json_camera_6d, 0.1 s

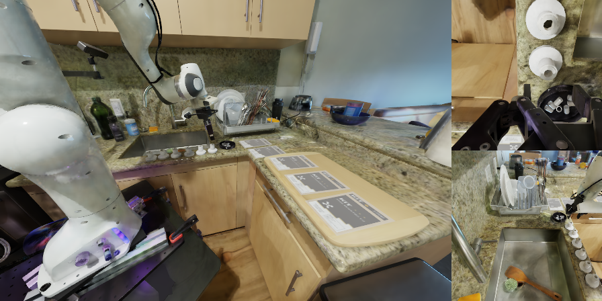R -78 -76 746, 24 84 49, -23 -44 87, 51. Camera 534, -2 -89 -46
{"arm": {"position": [-0.078, -0.076, 0.746], "rotation": [-0.945, 0.316, -0.089, -0.229, -0.438, 0.869], "gripper": 0.051}}

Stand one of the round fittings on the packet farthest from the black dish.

{"arm": {"position": [-0.078, -0.068, 0.749], "rotation": [-0.945, 0.316, -0.089, -0.229, -0.438, 0.869], "gripper": 0.052}}
